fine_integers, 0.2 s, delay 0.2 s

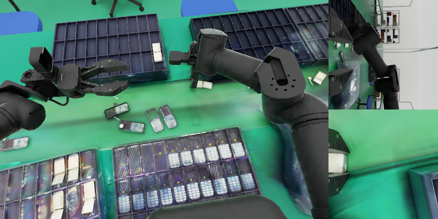R 601 -169 11, 0 0 -100, 98 -21 0, 38. L 458 108 345, 0 -100 0, -100 0 -1, 51. Camera 155 36 782, 39 -5 -92, -14 -99 0
60116,-16928,1123,24424,19744,20,3784,45798,10806,34502,12092,-12172,12111,5092

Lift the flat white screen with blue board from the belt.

59965,-16935,2728,24475,19754,81,2654,45787,10804,34501,12095,-12175,12117,5156
